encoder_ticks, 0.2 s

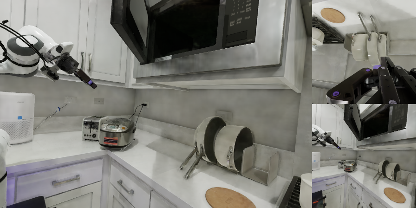R joints -5 -70 18 -146 -16 121 30, 336 23 431, 70 -40 -60, 41 90 -12, 0. Camera 56 -704 389, 69 72 -3, 72 -69 8
1990,1252,2250,388,1869,3428,2390,0

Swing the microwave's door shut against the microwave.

1920,1215,2235,392,1795,3551,2412,0
